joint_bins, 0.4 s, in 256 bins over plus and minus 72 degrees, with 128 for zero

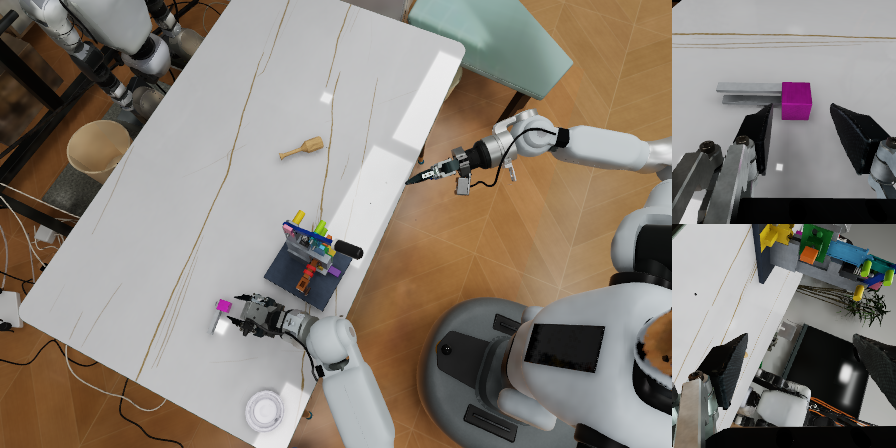R joints -103 29 66 120 -44 32 -7, 464 -247 156, 73 63 -25, -4 40 92, 85. L joints 11 -56 26 -89 -80 22 -57, 736 191 36, 87 10 -49, 11 -99 0, 50. Camera 450 205 1100, 13 -28 -95, -91 -41 0

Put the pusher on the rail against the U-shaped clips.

128 128 128 128 128 128 128 213 127 126 129 135 130 127 133 20
